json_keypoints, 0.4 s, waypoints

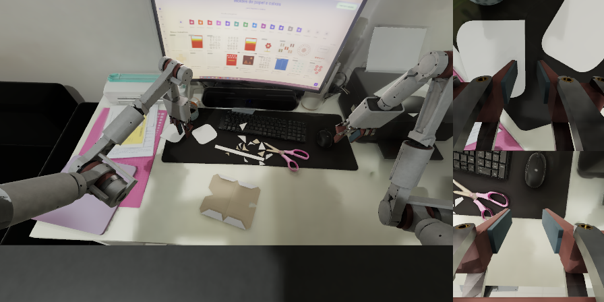R 516 -379 168, 18 -1 -98, 0 -100 1, 41. L 650 171 19, -1 0 -100, -46 -89 0, 26. Base. Head 0 58. Camera 117 -1 729, 53 0 -85, 0 -100 0
{"right": {"points": [495.2, -378.5, 285.8, 516.5, -349.1, 167.5, 516.3, -409.6, 167.9]}, "left": {"points": [651.9, 171.0, 139.3, 639.7, 150.6, 19.4, 661.2, 191.8, 19.2]}, "base": [0.0, 0.0, 0.000], "head": [0.000, 1.013]}

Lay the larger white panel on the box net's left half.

{"right": {"points": [495.2, -378.7, 286.0, 516.7, -349.7, 167.8, 516.6, -409.1, 168.1]}, "left": {"points": [653.9, 172.7, 140.3, 642.7, 153.1, 20.3, 663.8, 193.5, 20.4]}}
